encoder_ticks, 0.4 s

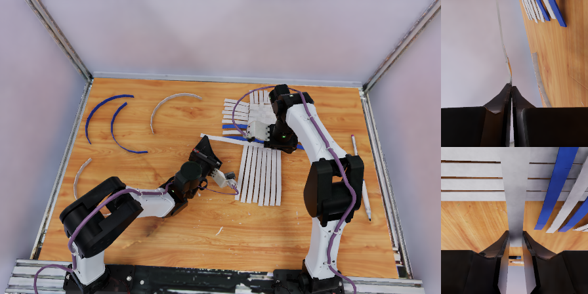R joints 10 126 106 -73 2 -74, 404 -267 67, -5 -3 -100, 100 -9 -4, 14. L joints -46 118 48 57 -19 96, 415 8 97, 88 -42 -23, -13 26 -96, 1. Camera 49 -48 855, 41 1 -91, 2 -100 0
2167,3481,3254,1220,2066,1202,14,1526,3394,2595,2694,1826,3139,1

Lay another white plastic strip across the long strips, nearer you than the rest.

2124,3477,3240,1193,2133,1176,0,1526,3423,2630,2671,1723,3139,0
